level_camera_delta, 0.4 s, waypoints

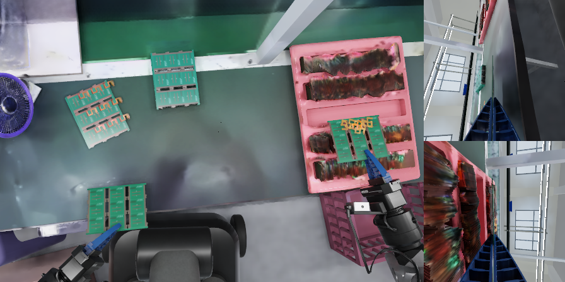R 496 768 2, -30 20 93, -2 -98 20, 1. L -148 803 -179, 70 22 68, 3 94 -34, 1. Camera 862, 11 99 5, 99 -11 0

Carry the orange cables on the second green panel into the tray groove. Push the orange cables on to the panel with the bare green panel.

R500503502495500500499 L499508497500500500499
